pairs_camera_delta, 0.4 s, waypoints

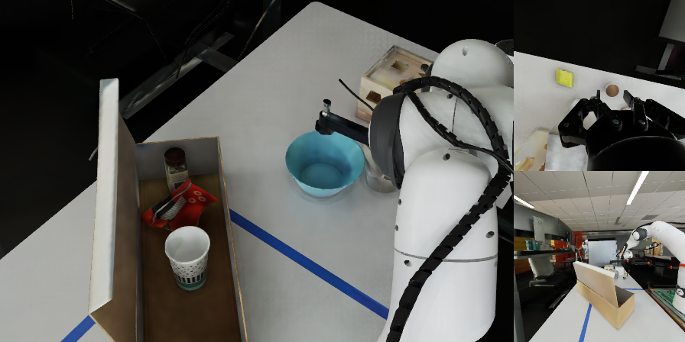R 485 22 1381, 11 69 71, -44 68 -59, 57. Camera 1132, 0 -65 -76

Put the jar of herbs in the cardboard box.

position x=-1 y=+22 z=+17 rotation rx=+0.7 ry=-1.9 rz=-0.4 grip=-1
